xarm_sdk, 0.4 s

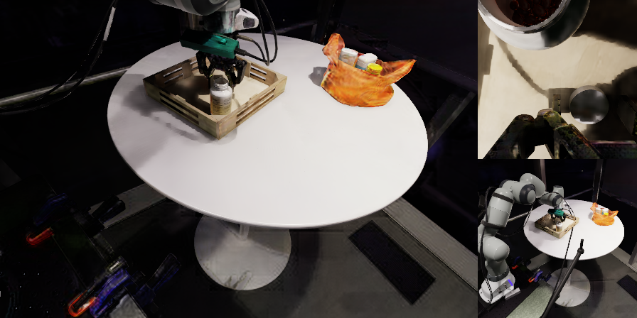R 692 97 17, 0 0 -100, -31 95 -1, 61. Camera 229 -355 416, 53 42 -73, 66 -74 6
arm.set_servo_cartesian([692.2, 97.2, 17.4, -179.7, 0.0, -161.8])
arm.set_gripper_position(595)

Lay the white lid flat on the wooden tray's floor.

arm.set_servo_cartesian([692.4, 97.2, 37.8, -179.7, 0.0, -161.8])
arm.set_gripper_position(714)
